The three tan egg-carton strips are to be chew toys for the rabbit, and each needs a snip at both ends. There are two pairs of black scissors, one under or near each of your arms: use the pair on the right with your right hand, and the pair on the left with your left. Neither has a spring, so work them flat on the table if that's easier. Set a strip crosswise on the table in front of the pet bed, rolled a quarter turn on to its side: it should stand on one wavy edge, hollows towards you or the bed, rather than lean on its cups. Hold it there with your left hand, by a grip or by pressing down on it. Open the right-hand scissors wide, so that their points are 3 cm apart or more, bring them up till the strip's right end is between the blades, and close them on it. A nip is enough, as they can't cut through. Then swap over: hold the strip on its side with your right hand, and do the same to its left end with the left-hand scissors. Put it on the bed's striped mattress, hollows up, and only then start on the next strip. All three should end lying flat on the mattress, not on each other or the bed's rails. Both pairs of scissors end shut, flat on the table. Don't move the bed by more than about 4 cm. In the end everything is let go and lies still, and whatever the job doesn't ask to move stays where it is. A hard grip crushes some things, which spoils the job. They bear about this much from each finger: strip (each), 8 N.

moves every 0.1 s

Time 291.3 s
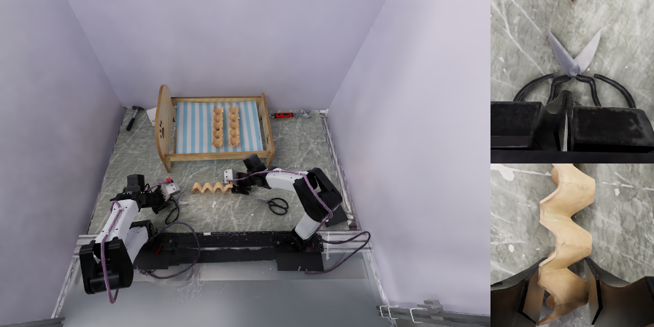C559 R499741358430571504488483598043 L433741337556573538554503416000

L506497498500501496500
L507498497499501496500
L507498496499501496500
L507498496499502496500
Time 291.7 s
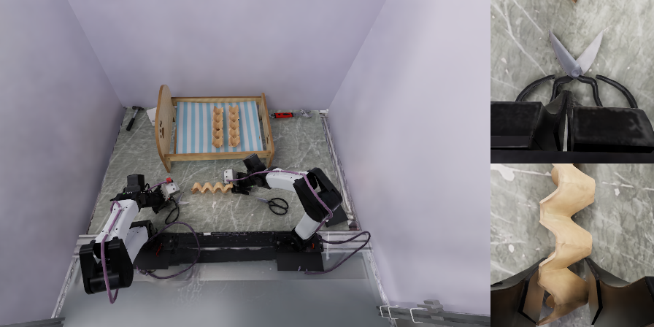C559 R499741358430571504488483598043 L433741337556573539553504416000

L506498496499501496500
L506499496498501496500
L504499496498501497500
L503500496
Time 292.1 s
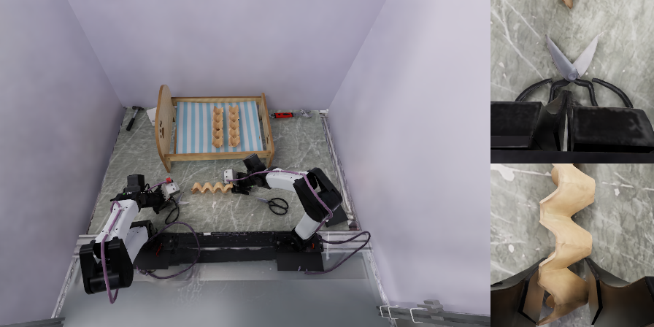C559 R499741358430571504488483598043 L434740337559571538553502415000

L501500497
hold
hold
hold
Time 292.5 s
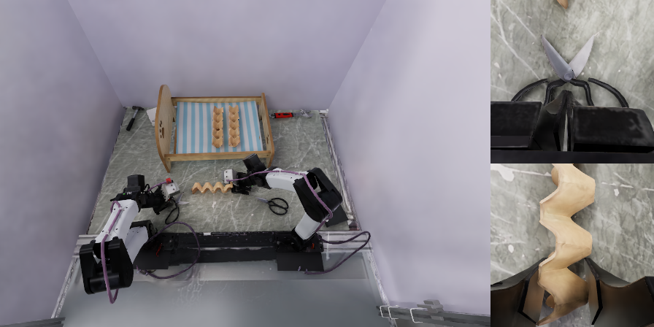C559 R499741358430571504488482598043 L435740336560571537552500415000

hold
hold
L499498501
L499497501
L499497502
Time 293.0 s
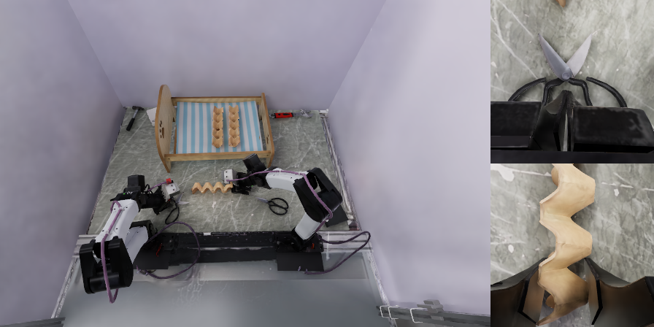C559 R499741358430571504488482598043 L435741336560571536552499415000

L499497503
L499497504502500501530
L499496504502500501530
L499497504502500501525
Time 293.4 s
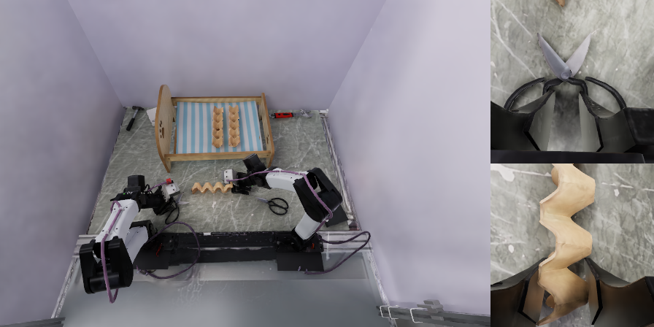C559 R499741358430571504488482598043 L435741336560572536552499415029

L498497504
L498497503
L499497503
L499497503
L502497505
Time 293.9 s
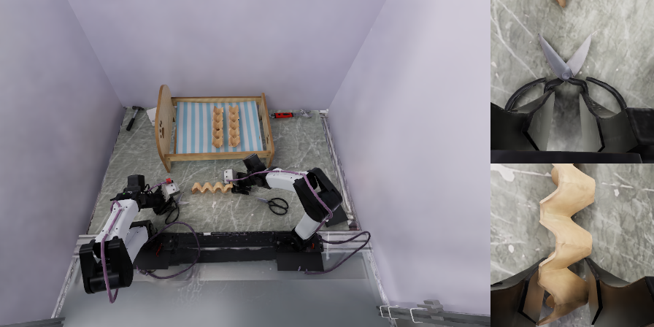C559 R499741358430571504488482598043 L435740336560571536552500415030

L504498506500498500500
L507499507
L507499509500497501500
L506500511500496501500
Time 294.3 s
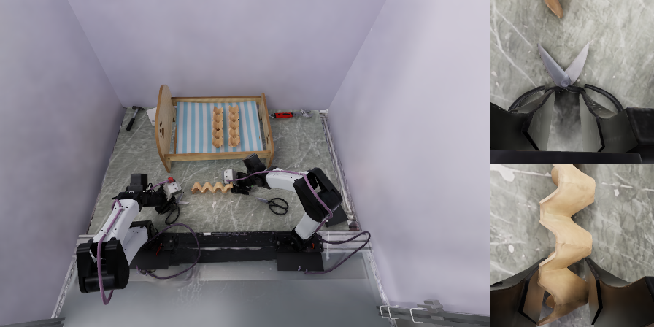C559 R499741358430571504488482598043 L437740337561571535551499414030

L505501512500495502500
L505501513501494502500
L505501514502494502500
L505501513501494502500
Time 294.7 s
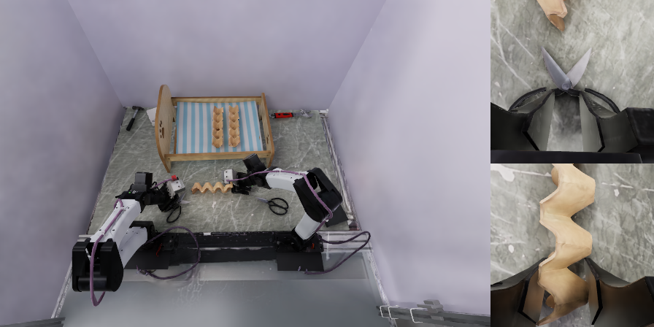C559 R499741358430571504488482598043 L440739339561571536552500414030

L504502513501494501500
R500500500500500498500 L504503512501494501500
L504503512501494502500
R500500500500500497500 L503503511501495502500
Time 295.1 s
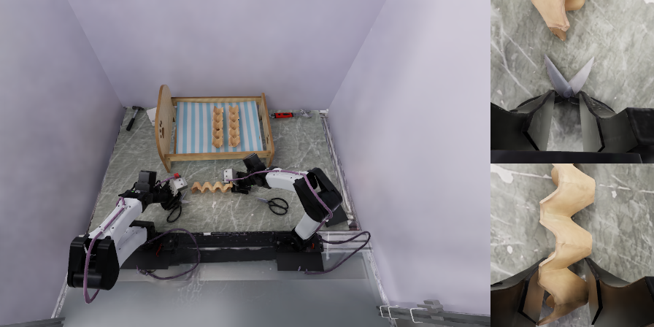C559 R498740359429571504488482598043 L443739341560571537553499415030

R501502499500500497500 L503503511501495502500
R502504498499500496500 L503502512501494501500
R503505497499500496500 L503501511502495501500
R503505497499500497500 L501500510502495501500
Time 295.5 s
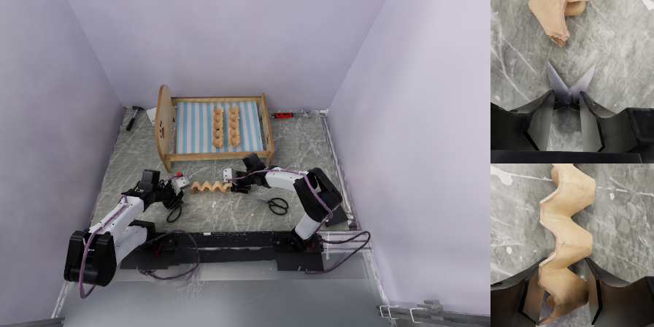C559 R498739359430571504487482597043 L444740342559572537555498416030

R503505498499500497500 L499500508502496501500
R503505499 L498500507502496501500
R502504499 L498500507503497502500
R501503499 L498501507503497502500
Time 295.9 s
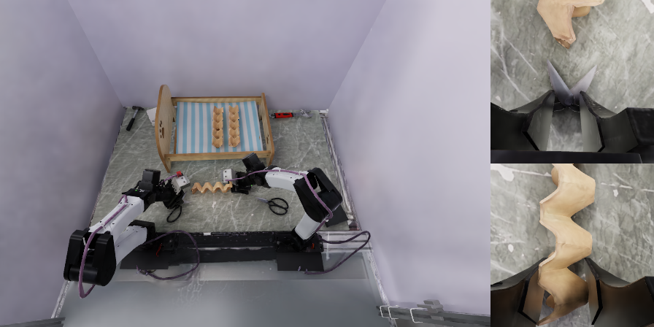C559 R499740358431572504487482598043 L444740343558572538556498417030

R500502500 L499501506502498502500
R500502500 L499501503
R500502500
R500502500 L500502499
